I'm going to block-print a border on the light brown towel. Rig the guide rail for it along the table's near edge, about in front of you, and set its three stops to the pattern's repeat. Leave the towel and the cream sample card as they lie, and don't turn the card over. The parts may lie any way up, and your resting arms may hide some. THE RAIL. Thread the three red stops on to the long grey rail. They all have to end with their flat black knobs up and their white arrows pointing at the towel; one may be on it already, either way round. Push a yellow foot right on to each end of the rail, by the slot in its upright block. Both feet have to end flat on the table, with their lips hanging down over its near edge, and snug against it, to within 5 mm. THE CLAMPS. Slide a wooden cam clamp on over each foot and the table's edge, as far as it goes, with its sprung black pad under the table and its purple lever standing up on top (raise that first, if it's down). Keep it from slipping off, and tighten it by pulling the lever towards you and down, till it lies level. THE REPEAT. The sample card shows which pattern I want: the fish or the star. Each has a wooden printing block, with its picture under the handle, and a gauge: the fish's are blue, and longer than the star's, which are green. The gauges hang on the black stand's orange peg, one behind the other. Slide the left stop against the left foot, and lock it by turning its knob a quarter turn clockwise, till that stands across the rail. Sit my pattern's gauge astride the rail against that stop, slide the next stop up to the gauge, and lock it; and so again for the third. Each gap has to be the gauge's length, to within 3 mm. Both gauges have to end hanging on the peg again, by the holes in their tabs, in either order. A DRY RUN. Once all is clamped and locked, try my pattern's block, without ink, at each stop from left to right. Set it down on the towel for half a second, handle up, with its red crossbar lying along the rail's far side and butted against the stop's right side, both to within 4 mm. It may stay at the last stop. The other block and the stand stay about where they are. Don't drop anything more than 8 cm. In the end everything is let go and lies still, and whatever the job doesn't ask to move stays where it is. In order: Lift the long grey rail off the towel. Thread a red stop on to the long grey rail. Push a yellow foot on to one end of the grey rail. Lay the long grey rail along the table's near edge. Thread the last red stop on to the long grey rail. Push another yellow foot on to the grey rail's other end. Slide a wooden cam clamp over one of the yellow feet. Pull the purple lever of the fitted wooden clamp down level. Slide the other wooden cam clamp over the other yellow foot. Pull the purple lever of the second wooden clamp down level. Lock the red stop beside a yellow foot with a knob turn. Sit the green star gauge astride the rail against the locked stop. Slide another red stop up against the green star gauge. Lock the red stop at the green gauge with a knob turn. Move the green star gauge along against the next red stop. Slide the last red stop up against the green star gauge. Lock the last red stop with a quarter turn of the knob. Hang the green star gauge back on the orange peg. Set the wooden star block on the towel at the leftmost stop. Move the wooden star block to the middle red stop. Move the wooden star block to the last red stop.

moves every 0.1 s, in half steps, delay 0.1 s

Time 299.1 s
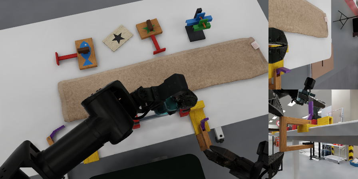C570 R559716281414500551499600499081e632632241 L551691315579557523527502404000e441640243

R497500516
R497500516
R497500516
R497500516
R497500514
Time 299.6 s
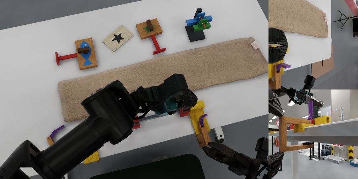C570 R558716284414500551499600499081e632632242 L551691315579557523527502404000e441640243

R497500516
R497500516
R497500516
R497502514
R497500516
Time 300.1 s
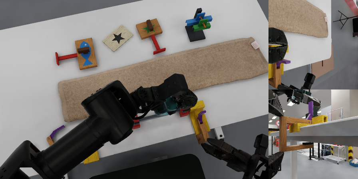C570 R557716287414499551499600499081e631632243 L551691315579557523527502404000e441640243

R499500516
R499500516e497504497
R497502516e495506496
R498500512
R498500512
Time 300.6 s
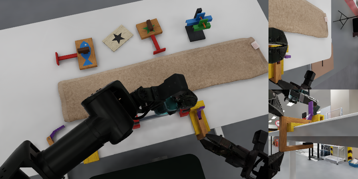C570 R557716290414499551499600499081e631633244 L551691315579557523527502404000e441640243

R497500514
R497502514
R497502516
R500500500
R500500500500500500490
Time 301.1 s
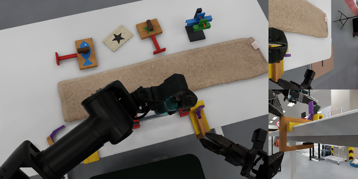C570 R556716291413499550498600498081e630633244 L551691315579557523527502404000e441640243

hold
hold
hold
hold
L511518493
L522538486
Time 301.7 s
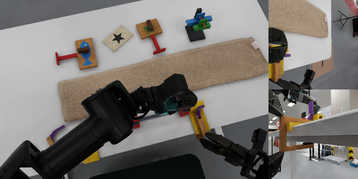C570 R556716291413499550498600498081e630633244 L552691316579557523527502404000e441640243

L525534470
L520518460
L518504453
L515504448
L513512448
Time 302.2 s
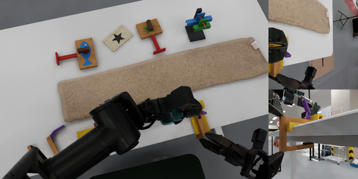C570 R556716291413499550498600498081e630633244 L556696309578557524528503404000e443643239

L514520446
L513528449
R501502503 L510534457
R503504505 L506534464
R503504505 L499526477
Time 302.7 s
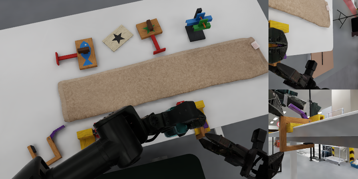C570 R556715291413498549497600499081e630633244 L560699301579556524527503404000e442645235

R503504505 L496528480
R503504505 L494528485
R503504505 L492532485
R504504506 L492530487
R504504506 L494530487
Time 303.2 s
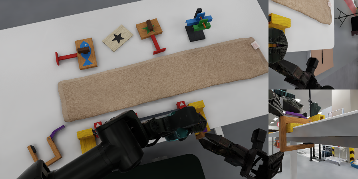C570 R556715291413498549497600499081e630633244 L561702298580555524527503404000e443646233

R503504505 L492532487
R503504505 L491530489
R504504506 L489528490496500505500
R504504506 L488526492496500505500
R504504506 L487524494496500505500
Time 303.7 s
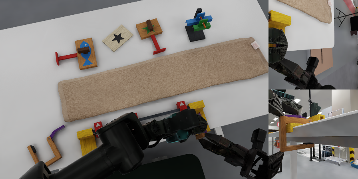C570 R555715291413498549497600499081e630633244 L561703297580555524526503404000e443647233

R504504506 L487524494496500505500
R503504505 L487524494496500505500
R504504506 L485524493496500505500
R504504506 L485522493496498505500
R504504506 L485522493496498505500
R504504506501502498515 L478502490496500505500
R504504506499502497515 L470482490496500505500
R503504503499502497513 L466466493
R501498498500500500507 L475448500
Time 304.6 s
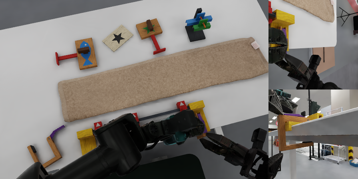C570 R556716292414500550499600498090e630633244 L558702295579557522526501404000e440646231

R520498485 L460464495503486499540
R540500475 L436490491503474499540
R551504468 L425512473498470499540
R549506466 L427508473498470499540
R529506476 L430506475501470498540
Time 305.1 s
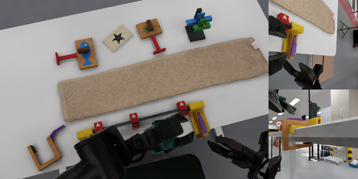C570 R563715289414499551498600499095e632632243 L545697293574557537543503410042e431645220

R511506487 L428508476501470498540e471496410
R500500494 L429510472498470499534e475492410
R500500494 L429508474500468500521
R500502494 L430506475501470498511
R499502496 L429508472499470497500
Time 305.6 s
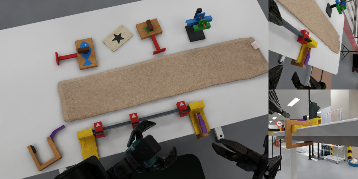C570 R566716287414499551499600499095e632631242 L528698288561555557566504425093e424643200

L427508473500470500500
L429508472500470500500
L429510472500470500500
L429510474498470499500
L430510475498470499500
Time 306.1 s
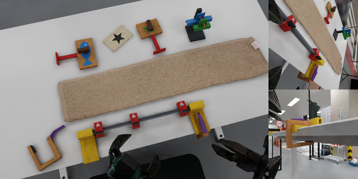C570 R566716286414499550499600499095e632631242 L509700283544554572584504446095e418636184

L430508475501470498500
L431508473501470498500e498472451
L427512471500470500500e499474453
L427510473500470500500
L427512473499470502500
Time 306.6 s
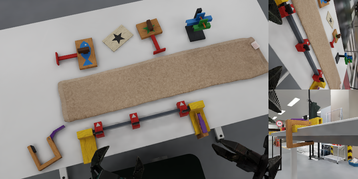C570 R566716286414500550499600498095e632631242 L494700278525552581595503469095e417630174

L429512474500470500500
L430510475500470500500
L429510474500470500500
L428508476501470498500
L428510476500470500500
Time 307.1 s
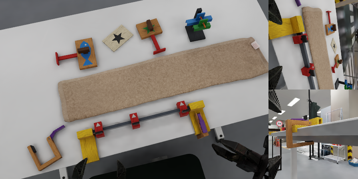C570 R566716286414500550499600498095e632631242 L476702273502551586600503496095e417626167

L428510476500470500500e516492470
L430508476501470498500e519494468
L426510475500468500500
L427508478500470500500
L429508478501470498500
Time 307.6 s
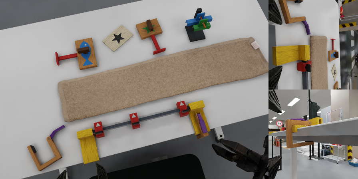C570 R566716286414500550499600498095e632631242 L456704267477551583597502526095e421624160

L456504487500482500500
L464504488500484500500
L458502488502480501500
L456504487502480501500
L473504491500490500500
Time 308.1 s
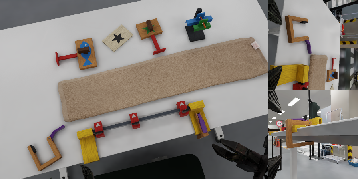C570 R566716286414500550499600498095e632631242 L444705263462550578590502543095e423624158

L479502495500492500500
L477500494501490498500
L475500494501490498500
L479502495500492500500e512502489
L482502496500492500500e514504490
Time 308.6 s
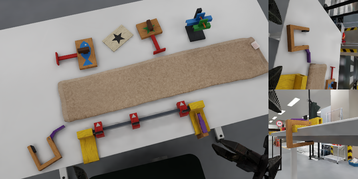C570 R566716286414500550499600498095e632631242 L438706261456550574586501550095e425624157

L484500497500492500500
L484500497502494501500
L484500497502494501500
L489502496
L496500501
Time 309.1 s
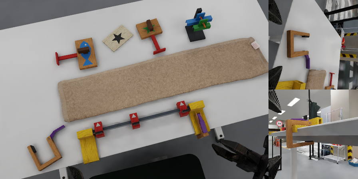C570 R566716286414500550499600498095e632631242 L435706260452550572584501555095e427624155

hold
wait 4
L485512520
L471524537498498499500
L466524545
L472520545
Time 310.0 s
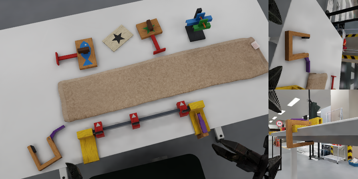C570 R566716286414500550499600498095e632631242 L431710264451551571583502556095e427627157

L482514528
L490506516
L497502508500500500460
L499500504500500500460
L499500502500500500460
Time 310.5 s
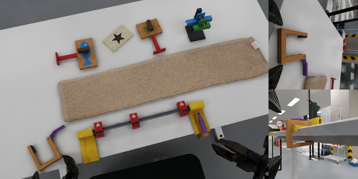C570 R566716286414500550499600498095e632631242 L428712269451550571583502556086e427630160

L499500502500500500460
L501500503500500500460
L501500503500500500460
R477458488511490497460 L507454492504502495490
R453418478525482494460 L514410484505502491490
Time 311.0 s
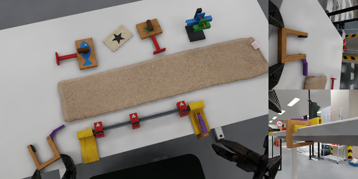C570 R566716286414500550499600498095e632631242 L428712269451550571583502556081e428630160

R454412480525482494460 L521424475507504485490
R461426483520486496460 L527462469508504484490
R465432486518486496460 L526484460506504483490e497460472
R476454490514490496460 L519488475504504489490
R475456494516490497463 L518486472504502487490
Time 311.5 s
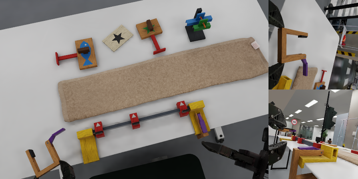C570 R555697280407496536503598518030e641618244 L433698263459551576583487554081e421617155

R465448490519488494477 L527478471508504482490
R461440491521486494491 L531480464507504479490
R454444493525482496500 L534482461509504473490
R444450496528480492500 L541480459513506468490
R461466502520488496500 L530490468507504479490
